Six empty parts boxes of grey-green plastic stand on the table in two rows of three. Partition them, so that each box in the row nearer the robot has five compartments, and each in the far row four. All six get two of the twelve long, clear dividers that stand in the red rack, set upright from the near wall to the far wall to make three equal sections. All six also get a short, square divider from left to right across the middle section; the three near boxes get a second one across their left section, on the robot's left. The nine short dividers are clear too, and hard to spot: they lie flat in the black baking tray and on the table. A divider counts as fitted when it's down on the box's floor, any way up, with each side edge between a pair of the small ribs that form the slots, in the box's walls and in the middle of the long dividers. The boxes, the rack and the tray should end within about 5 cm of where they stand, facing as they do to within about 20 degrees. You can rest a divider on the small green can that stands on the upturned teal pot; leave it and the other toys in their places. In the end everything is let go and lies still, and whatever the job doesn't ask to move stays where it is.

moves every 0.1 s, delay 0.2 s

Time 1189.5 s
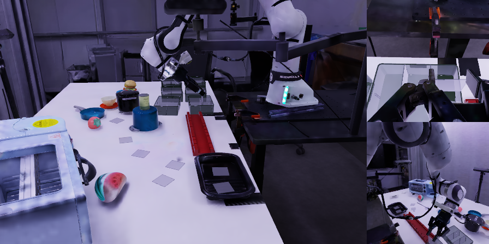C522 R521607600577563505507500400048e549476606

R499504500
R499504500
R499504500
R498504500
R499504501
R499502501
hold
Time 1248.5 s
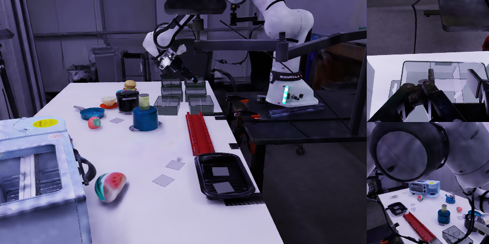C522 R516609659576565497498498400049e554492632

R498498502
R499498501
hold
hold
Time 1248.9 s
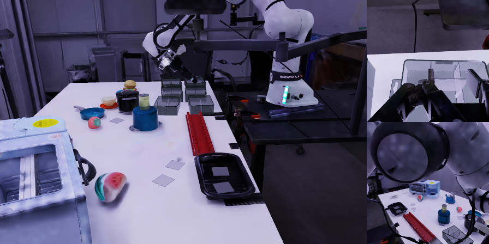C522 R516609659576565497498498400049e554493632

hold
R500501499
R499503499
R499505499
R500505499
R500505500
R500504500
R499504501
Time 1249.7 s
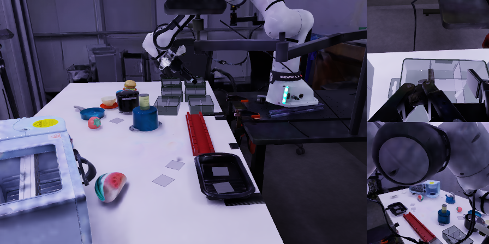C522 R515610659576565496498497400049e553494633

R499504501
R499506501
R499508501501499501490
R499510500
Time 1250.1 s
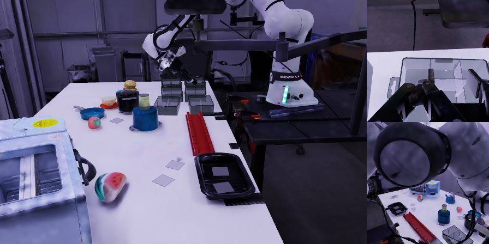C522 R515611659576565496498497400049e553495633

R499511500502499501490
R500511500
R500511499503500500490
R500511499503500500490
